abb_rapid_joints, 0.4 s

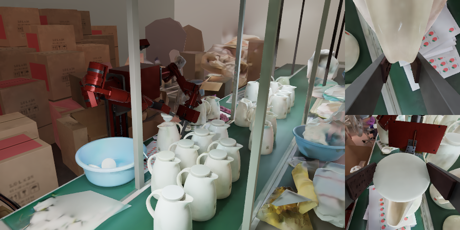R joints 16 60 -27 -112 127 13 -34, 293 -57 273, 6 83 -56, 100 -7 0, 77. L joints -130 -95 147 -103 -52 103 27, 325 45 119, -14 -41 -90, -95 32 0, 24. Camera 1133 -1244 794, -53 78 -34, 83 56 0
T_ROB_R: MoveAbsJ [16.3,60.0,-27.1,-112.5,126.9,13.4,-34.2], vmax, fine, tool0;
T_ROB_R: g_MoveTo 76.7;
T_ROB_L: MoveAbsJ [-130.0,-95.3,147.5,-103.3,-52.0,102.5,27.5], vmax, fine, tool0;
T_ROB_L: g_MoveTo 23.6;

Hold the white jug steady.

T_ROB_R: MoveAbsJ [15.8,61.0,-27.4,-111.8,127.1,12.3,-33.3], vmax, fine, tool0;
T_ROB_R: g_MoveTo 36.2;
T_ROB_L: g_MoveTo 0.0;
